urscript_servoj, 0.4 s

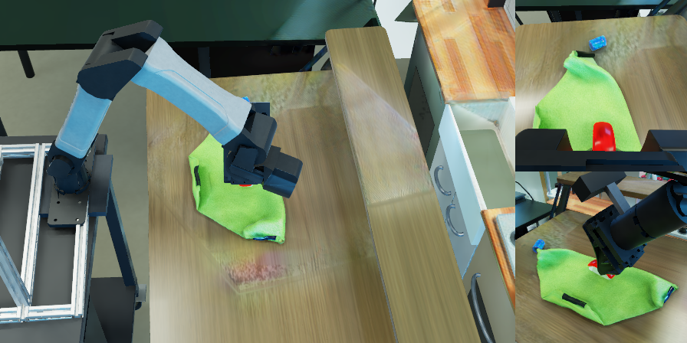R joints -18 115 79 -69 -44 -112, 333 -13 38, 3 72 -69, 100 -3 0, 24. Camera 327 -878 1148, 2 62 -79, 100 -3 0
servoj([-0.3067, 2.0108, 1.3709, -1.1959, -0.7668, -1.9538])
rq_move(172)

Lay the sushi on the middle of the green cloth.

servoj([-0.2989, 2.0283, 1.3300, -1.1763, -0.7462, -1.9775])
rq_move(210)
